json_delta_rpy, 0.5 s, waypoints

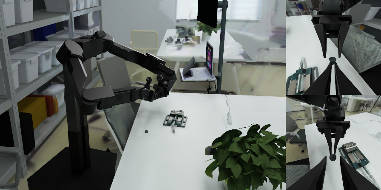R 446 -9 163, 23 86 -46, 97 -26 1, 34. L 452 21 148, -25 -89 -39, -96 27 0, 7. Camera 983 -1670 813, -32 88 -34, 94 34 0

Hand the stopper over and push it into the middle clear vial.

{"right": {"position": {"x": 0.6, "y": 4.5, "z": -4.3}, "rotation": {"roll": -0.1, "pitch": 0.1, "yaw": 0.0}, "grip": 0.35}, "left": {"position": {"x": 0.9, "y": 0.0, "z": 1.0}, "rotation": {"roll": 0.0, "pitch": -0.2, "yaw": 0.0}, "grip": 0.00}}
